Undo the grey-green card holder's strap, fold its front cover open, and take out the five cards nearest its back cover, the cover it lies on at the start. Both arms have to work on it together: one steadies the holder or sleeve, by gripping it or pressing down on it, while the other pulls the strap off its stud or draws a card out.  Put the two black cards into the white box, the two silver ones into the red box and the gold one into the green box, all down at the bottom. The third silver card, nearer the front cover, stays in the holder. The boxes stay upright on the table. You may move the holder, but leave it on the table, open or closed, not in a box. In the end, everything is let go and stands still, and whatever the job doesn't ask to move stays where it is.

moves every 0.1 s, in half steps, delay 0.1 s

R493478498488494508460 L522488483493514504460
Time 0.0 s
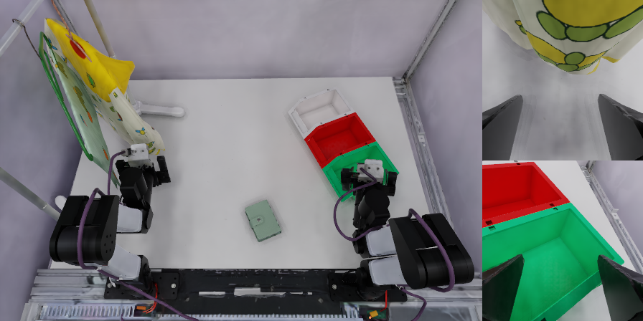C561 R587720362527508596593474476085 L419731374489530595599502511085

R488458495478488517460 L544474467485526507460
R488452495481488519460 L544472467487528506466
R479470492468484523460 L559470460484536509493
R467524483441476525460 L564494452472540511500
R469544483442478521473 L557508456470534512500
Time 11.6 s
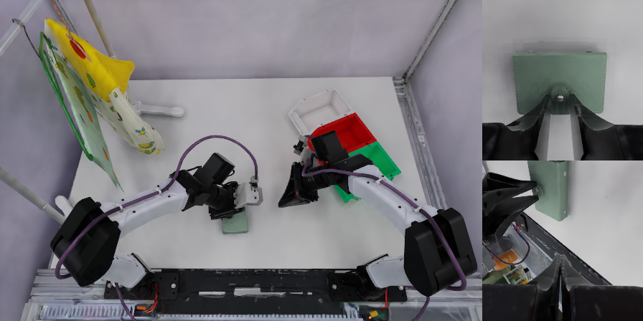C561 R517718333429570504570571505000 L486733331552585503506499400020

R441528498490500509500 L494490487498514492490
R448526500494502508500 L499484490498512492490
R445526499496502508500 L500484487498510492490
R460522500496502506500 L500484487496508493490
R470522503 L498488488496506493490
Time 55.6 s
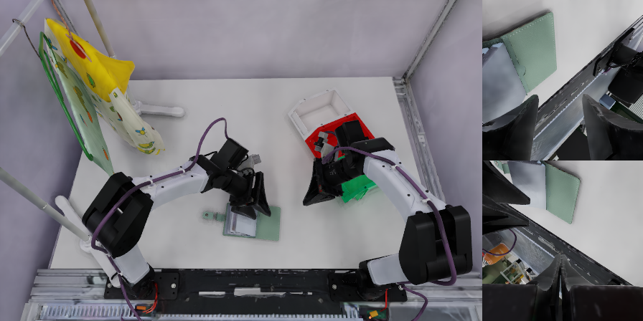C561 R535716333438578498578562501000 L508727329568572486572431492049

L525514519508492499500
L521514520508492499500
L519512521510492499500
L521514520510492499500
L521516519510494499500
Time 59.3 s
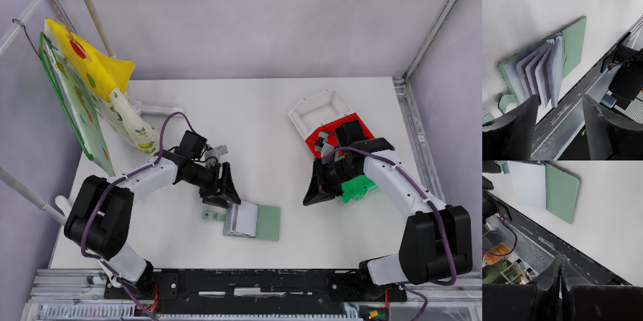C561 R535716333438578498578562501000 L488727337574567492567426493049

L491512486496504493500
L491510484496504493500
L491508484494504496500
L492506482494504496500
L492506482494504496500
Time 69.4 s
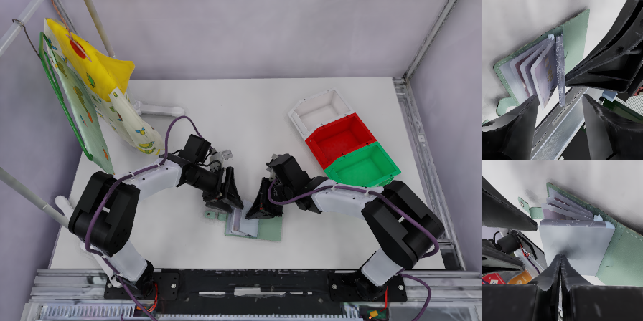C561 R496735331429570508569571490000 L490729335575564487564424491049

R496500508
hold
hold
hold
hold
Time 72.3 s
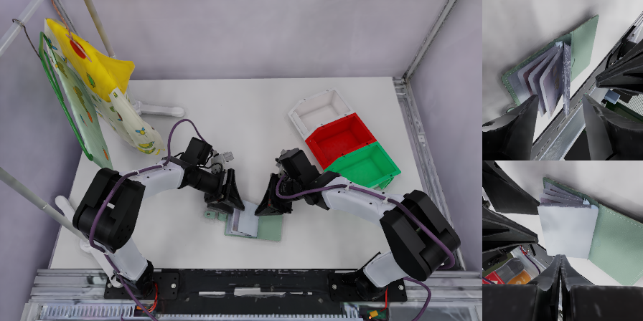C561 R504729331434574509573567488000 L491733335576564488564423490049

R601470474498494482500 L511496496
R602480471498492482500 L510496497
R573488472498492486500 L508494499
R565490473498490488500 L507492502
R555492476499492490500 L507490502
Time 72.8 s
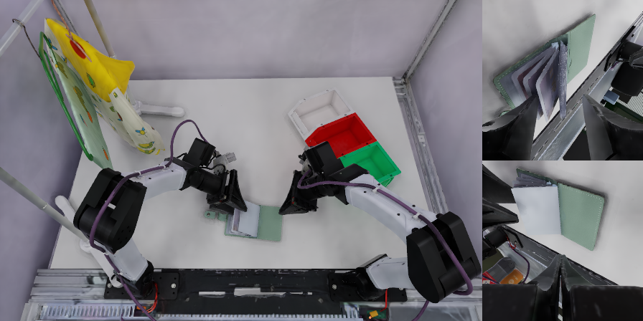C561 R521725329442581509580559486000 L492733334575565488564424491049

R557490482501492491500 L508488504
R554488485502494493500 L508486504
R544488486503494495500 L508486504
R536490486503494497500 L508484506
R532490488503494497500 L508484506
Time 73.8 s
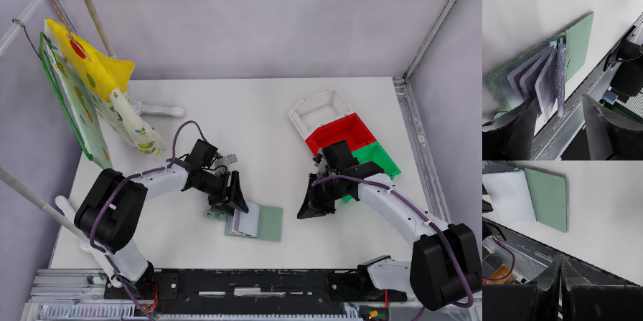C561 R532725326448585505584553487000 L493733333575565487565424492049

R507490496 L510470511505500496500
R505490496 L509470514505500496500
R506490498 L509470514505500496500
R504494499 L509470514505500496500
L509470514505500496500
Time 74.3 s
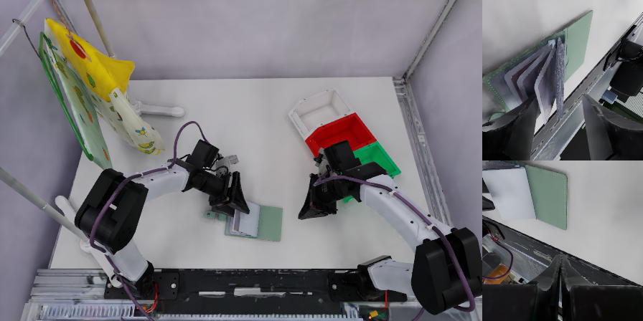C561 R533724326447585506584553489000 L494733333574565486565425493049

L506474513505500496500
L504480505
L500488500
L500494500
hold
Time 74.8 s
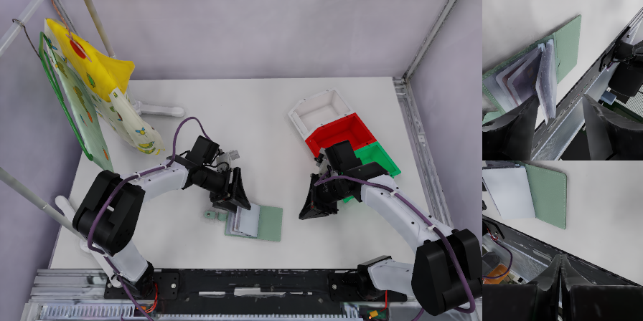C561 R533723326447585506584553489000 L495730334575565488564424491049

hold
hold
hold
L513492496501502504500
L529480491501502508500
L542474487502502514500
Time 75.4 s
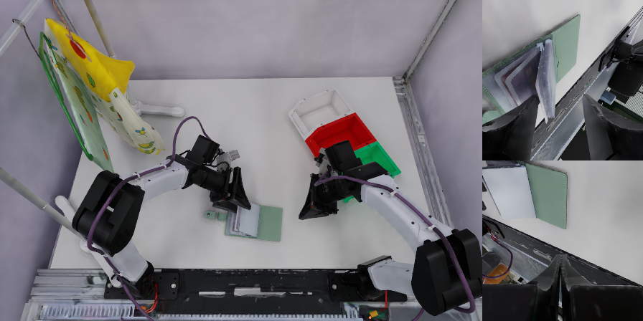C561 R533723326447585506584553489000 L496729334575565488565424491049

L547472483503500516500
L547480483500498515500
L546490485500496515500
L548504491499494511500
L549518495499494509500
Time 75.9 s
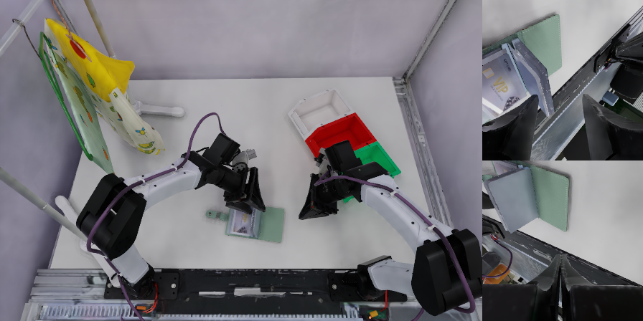C561 R533723326447585506584553489000 L506723331570570487568428486050

L544534499498494507500
L540544506498494507500
L535544510499494504500
L526532515503494503500
L524526515504494501500
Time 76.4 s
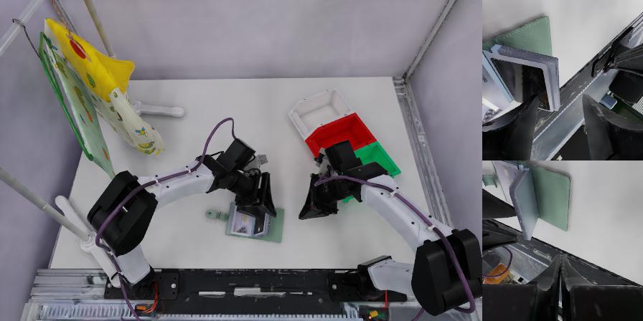C561 R533723326447585506584553489000 L512726328568572485571431489050

L519526515506496500500
L521530514504496501500
L520534510
L520534510
L520532510
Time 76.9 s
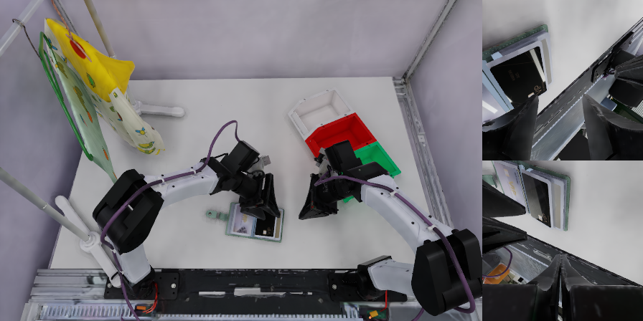C561 R533723326447585506584553489000 L515729328568572486571431489050

L516528512
L513524513
L508520512
L506518513
L506518511
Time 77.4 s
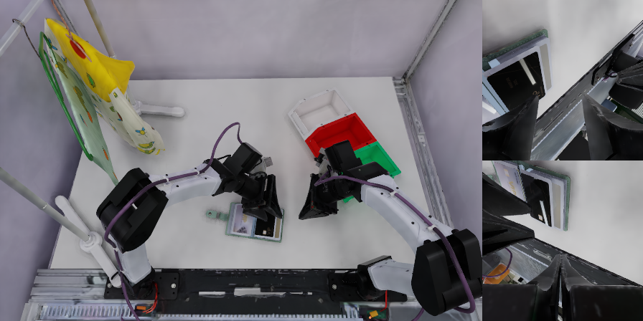C561 R533723326447585506584553489000 L516730328568572486571431490050

L506518511
L505518509
L504512505
L501506504
hold
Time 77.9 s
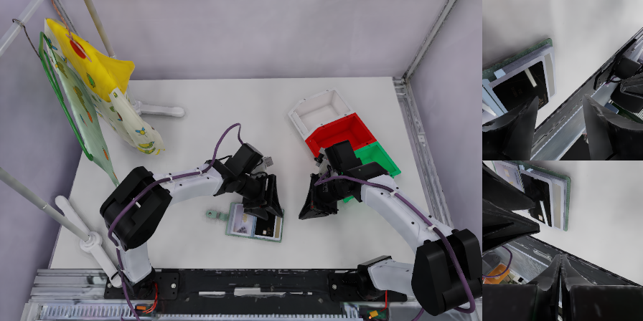C561 R533723326447585506584553489000 L517732330568573488572431489050

hold
hold
hold
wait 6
L471492501499502490462
L443482506496502482462
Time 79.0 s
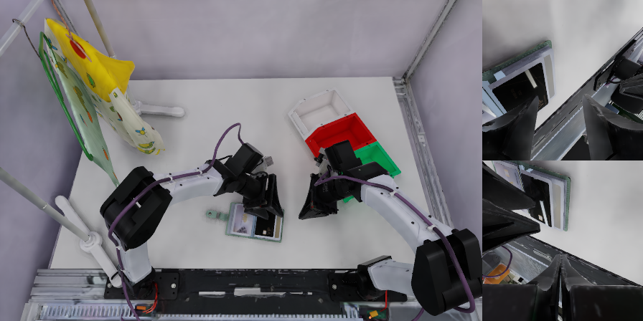C561 R533723326447585506584553489000 L517732330568573488572431489045

L442480502496502480472
R475510502499500496500 L429478508499502471500
R452520501499500490500 L434476504502508461500
R441528504498502488500 L442494496502510460500
R442530510500504487500 L455506496502510461500
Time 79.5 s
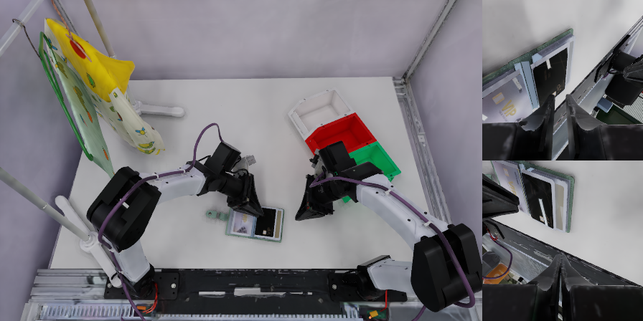C561 R529725325448586503585552490000 L505733332575565488565424495012

R455528523506510492500 L487510492504510465500
R464526526508510493500 L508512487505512471500
R470522524510508497500 L515518489503510478500
R481516519508506498500 L511512488501506483500
R485516513505506496500 L506502487500506487500
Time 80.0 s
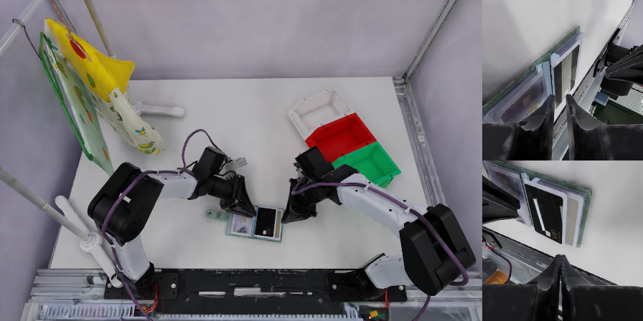C561 R521731326452587503587548489000 L502737333583555487554416493012

R490518507503504497500 L502496487499504490500
R491522505 L500496485498504492500
R491524505 L497498484496504495500
R492524502 L494500483494504496500
R491526499 L495500485495504497500
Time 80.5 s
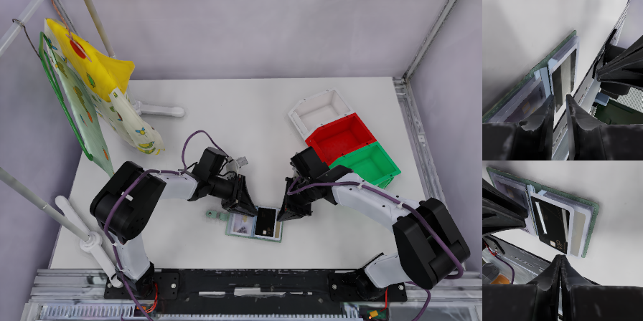C561 R519733328451587505586549489000 L503737333585552487551414491012

R495520497 L497498490
R499516498503502495500 L500498494
R504512499503502495500
R506510498503502495500
R505512496
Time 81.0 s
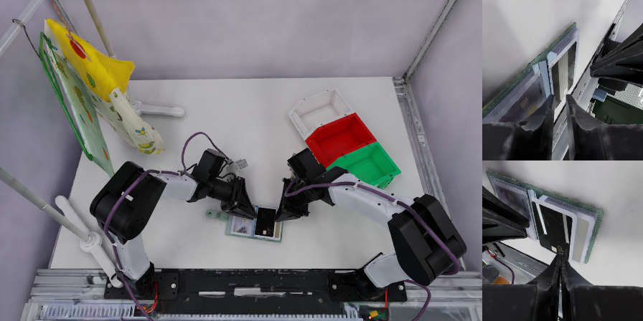C561 R517735328451587505586549489000 L503737331585550485550414492012

R507510496
R505508496
R504504499
hold
hold
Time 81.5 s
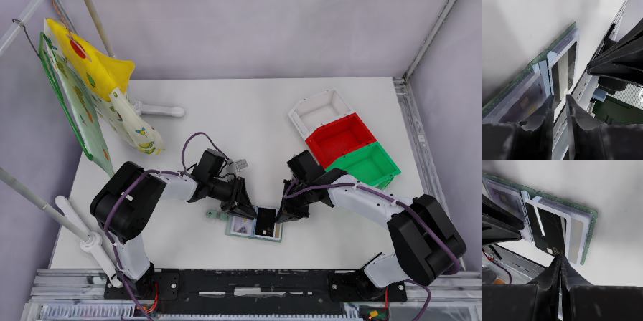C561 R518736327453588506587547488000 L503737331585550485550414492012

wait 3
R494506500
R492514501
R492514501
R494520502
R497522503
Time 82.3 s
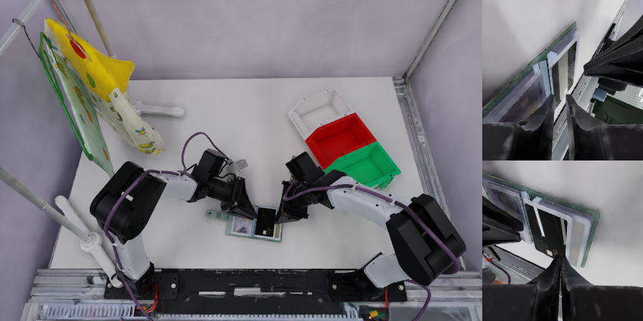C561 R517737327453588507587548489000 L503737331585550485550414492012

R499522503
R501524502 L498504501
R501522502 L498508501
R501522502 L498510501
R501518502 L498510501
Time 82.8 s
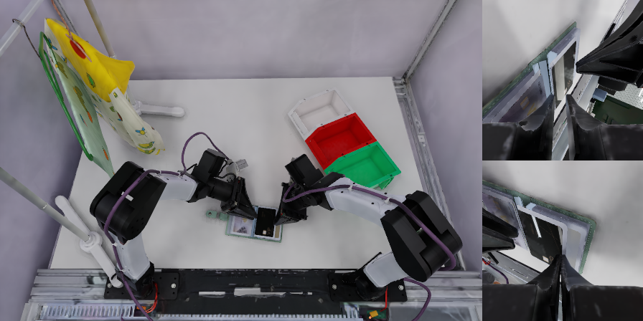C561 R517740327452588507587548489000 L503737331585550485550414492012

R503518501 L498508501
R504518499 L501508502
R506518498496500495500 L501508502
R508518498496500495500 L501508502
R508516498496500495500 L499508503
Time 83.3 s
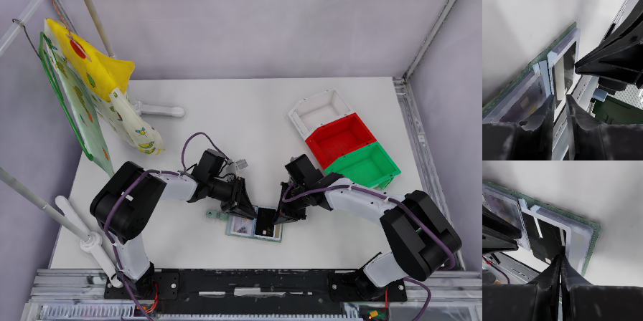C561 R516740328451587507586550489000 L503737331585550485550414492012

R507516496496500495500 L498508501
R510516497496500493500 L499508498
R510516497496502493500 L499504498
R511516496496502493500
R511516496498502492500
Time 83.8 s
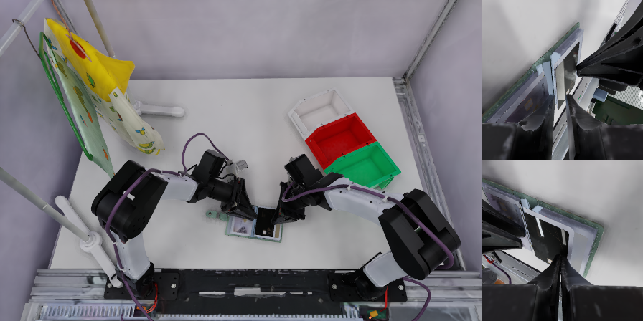C561 R515740328450586507585551489000 L503738331585550485550414492012

R511516496498500492500
R511516496498500492500
R511516496498500492500
R511516496498500492500
R510508497498500492500
R508502498498500492500
R506496498498500492500
R504488499498500492500
R510490497498500492500
R513492496498502492500
R511496496
R511502496
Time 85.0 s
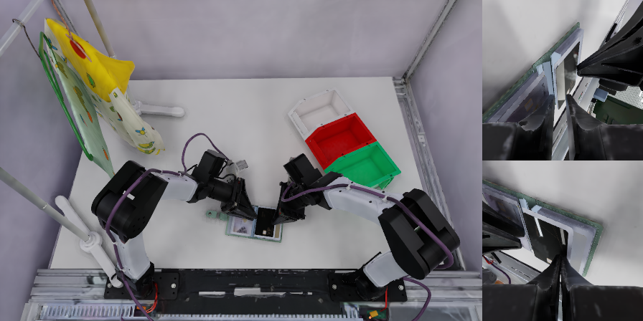C561 R515740328451587506586549489000 L503738331585551485550414492012

R514506498
R516508497
R518512496
R519516494
R519516494
R519516494
R519516494498500494500
R519516494499500492500
R519516494499500492500
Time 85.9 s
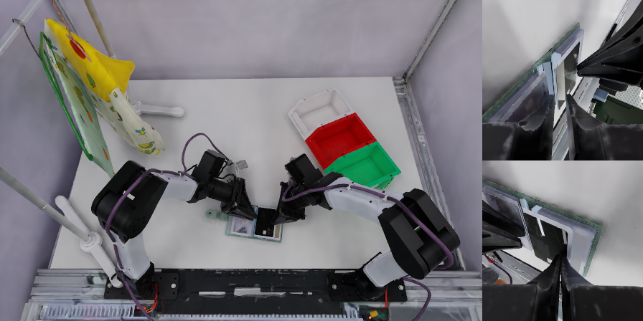C561 R515740328450586506585551488000 L503738331585551485550414492012

R519514494499500492500
R520516496499500492500
R520516496499500492500
R519516494499500492500
R519516494499500492500
R519516494499500492500
R520516496499500492500
R520514496499500492500
R520514496499500492500
R519514494499500492500
R517506494499500492500
R513498496499500492500
R511490496499500492500
R510480497499500492500
R514482498499500492500
R518482496499500492500
R518484496
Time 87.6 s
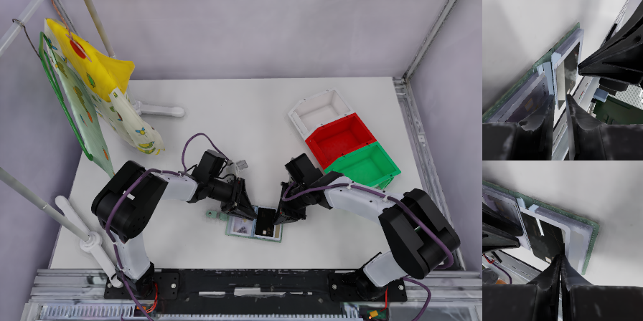C561 R516740327451587505586549487000 L503738331585551485550414492012

R520484498
R518490498
R516496497
R514502498
R514506498
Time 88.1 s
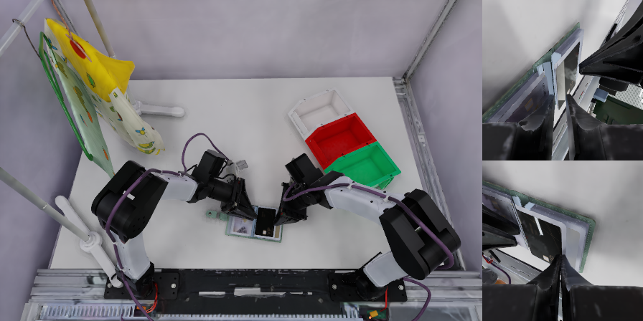C561 R517740327452588505587548487000 L503738331585551485550414492012

R514510498
R514512498
R516516497503498497500
R516516499505498496500
R517516501504498494500
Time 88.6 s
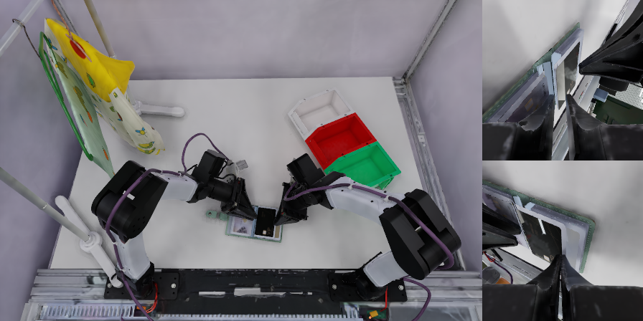C561 R517740327450587504585550486000 L503738331585551485550414492012

R517516501506498492500
R519516500503498491500
R519516500504498492500
R519516500503498491500
R519516500503498491500
R518516498505498490500
R519516500505498490500
R519516500503498491500
R519516500503498491500
R519516500505498490500
R519516500505498490500
R519516500503498491500
R519516500503498491500
R519516500505498490500 L503500501
R519516500505498490500 L503500501
R519516500505498490500 L503498501
R519516500503498491500
R519516500503498491500 L506502500
R519516500505498490500 L511504501
R519516500505498490500 L515506500
R519516500503498491500 L519508500
R519516500503498491500 L518504503
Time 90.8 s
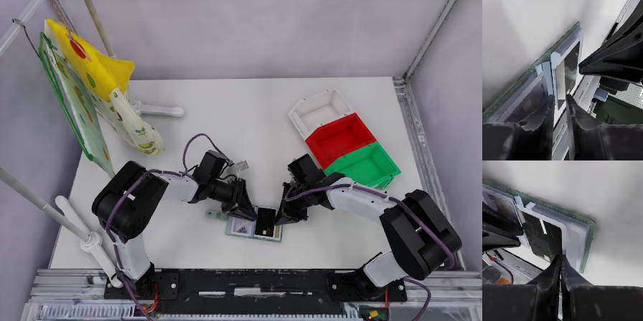C561 R517740327449586504585551486000 L503738330585551484550414492012

R519516500505498490500 L516500505
R519516500505498490500 L517500507
R519516500503498491500 L520498508
R519516500503498491500 L518498509
R519516500503498491500 L518498509
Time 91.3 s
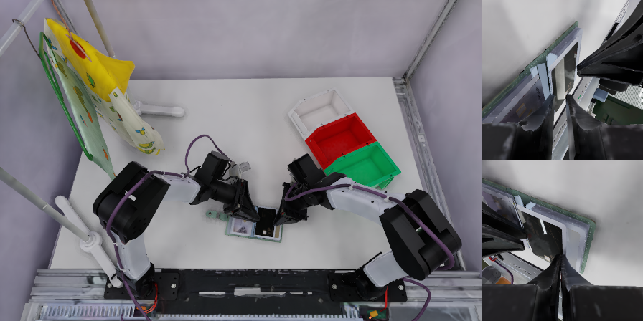C561 R517740327449586504585551486000 L505738330584551484551414492012

R519516500505498490500 L516498510
R519516500505498490500 L514498510
R519516500503498491500 L514498510
R519516500503498491500 L514500510
R519516500503498491500 L513500508
R519516500503498491500 L513498508
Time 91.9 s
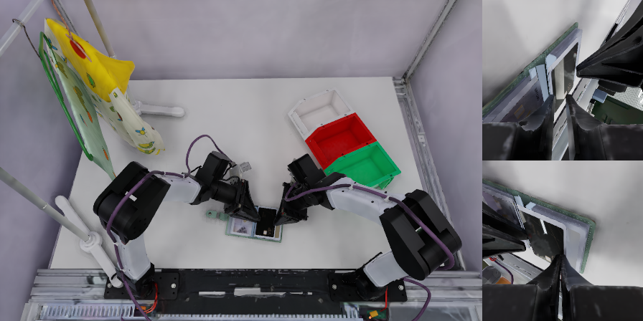C561 R517740327449586504585551486000 L505738330584552484551414493012

R519516500503498491500 L511498509
R519516500503498491500 L511498509505500496500
R519516500503498491500 L511498509505500496500
R519516500503498491500 L511498509505500496500
R519516500503498491500 L511498509505500496500
R519516500503498491500 L511498509505500496500
R519516500503498491500 L511498509507500496500
R519516500503498491500 L511498509507500496500
R519516500503498491500 L511500509507500496500
R519516500503498491500 L511500509507500496500
R519516500503498491500 L509502510507500496500
R519516500503498491500 L509502510507500496500
R519516500503498491500 L509504510507500496500
R519516500503498491500 L509504510507500496500
R519516500503498491500 L509504510507500496500
R519516500503498491500 L507504510507500496500
R518516498503498491500 L507504510507500496500
R519516500503498491500 L509504510507500496500
R519516500503498491500 L509504510508500498500
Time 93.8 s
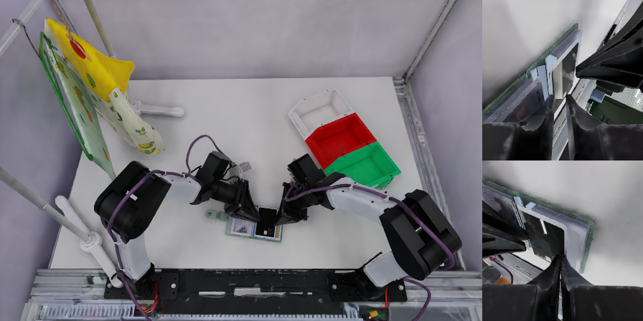C561 R517740327449586504585551486000 L505738330584551484551414495012

R519516500503498491500 L509504510508500498500
R519516500503498491500 L507504510508500498500
R519516500503498491500 L507504510508500498500
R519516500503498491500 L509504510508500498500
R519516500503498491500 L507504510508500498500
R519516500503498491500 L509504510508500498500
R519516500503498491500 L507504510508500498500
R519516500503498491500 L509504510508500498500
R518516498503498491500 L507504510508500498500
R518516498503498491500 L509504510508500498500
R518516498503498491500 L507500508508500498500
R519516500503498491500 L505496509508500498500
R519516500503498491500 L504494507508500498500
R518516498503498491500 L502490506508500498500
R518516498503498491500 L506490504508500498500
R519516500503498491500 L508490506508500498500
R519516500503498491500 L510490505508500498500
R519516500503498491500 L512490505508500498500
R518516498503498491500 L512494505508500498500
R518516498503498491500 L512498505508500498500
R519516500503498491500 L512500505508500498500
R519516500503498491500 L512504505508500498500
R519516500503498491500 L512504505508500498500
R519516500503498491500 L512504505508500498500
R519516500503498491500 L508504506508500498500
R519516500503498491500 L504504505508500498500
R519516500503498491500 L502504506508500498500
R519516500503498491500 L498504507508500498500
R519516500503498491500 L494504508508500498500
R518516498503498491500 L492504507508500498500
R519516500503498491500 L492504507508500498500
R518516498503498491500 L492504507508502498500
R519516500503498491500 L493504504508502498500
R519516500503498491500 L493504504508502498500
R519516500503498491500 L493504504508502498500
R519516500503498491500 L493504504508502498500
R518516498503498491500 L493504504
R518516498503498491500 L495504504
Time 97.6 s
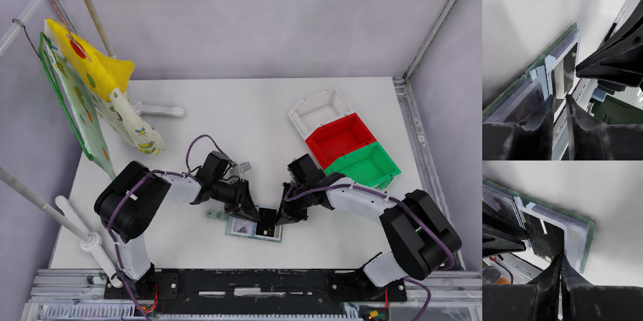C561 R517740327449586505585551486000 L505738330585551484550414493012

R518516498503498491500 L494504502
R519516500503498491500 L492506496
R519516500503498491500 L491508492493498504500
R519516500503498491500 L493508490493498504500
R518516498503498491500 L492508488493498504500
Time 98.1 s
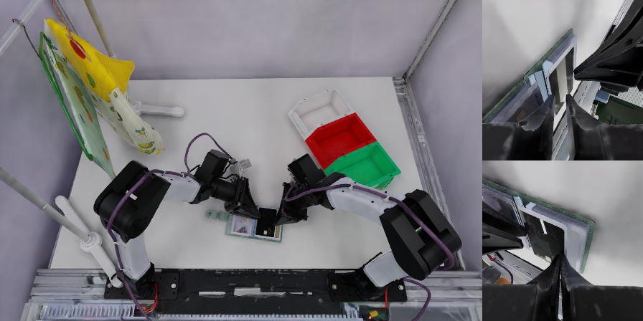C561 R517740327449586505585551486000 L506737332586550486548413489012

R518516498503498491500 L494506489492498502500
R518516498503498491500 L498502494494500502500
R519516500503498491500
R519516500503498491500
R519516500503498491500
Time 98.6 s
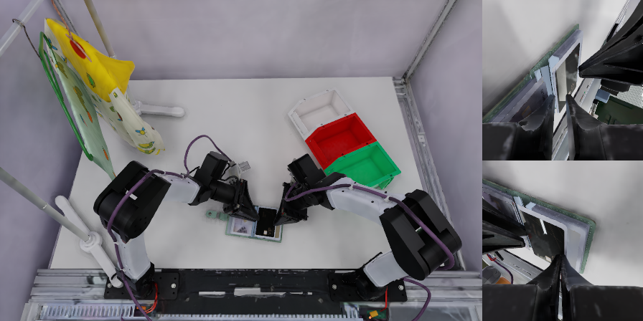C561 R517740327449586505585551486000 L505739330585550485549414490012

R518516498503498491500
R518516498503498491500
R519516500503498491500 L503496501
R519516500503498491500 L503496501
R518516498503498491500 L501492502
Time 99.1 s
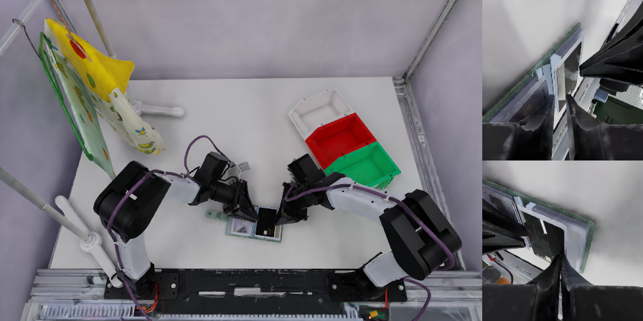C561 R517740327449586505585551486000 L504739330585551485550414492012

R519516500503498491500 L501488502
R518516498503498491500 L499484503
R519516500503498491500 L499480504
R519516500503498491500 L508480504
R518516498503498491500 L513480502
R519516500503498491500 L521478501
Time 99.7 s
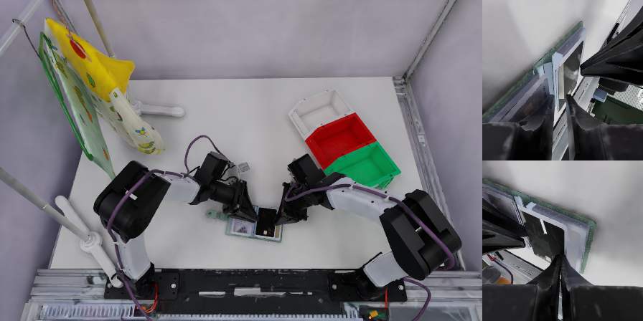C561 R517740327449586505585551486000 L504739330584552484551414494012

R519516500503498491500 L528478502505500496500
R518516498503498491500 L525480505507500496500
R518516498503498491500 L521482506507500496500
R518516498503498491500 L517482507509500495500
R518516498503498491500 L517486507509500495500
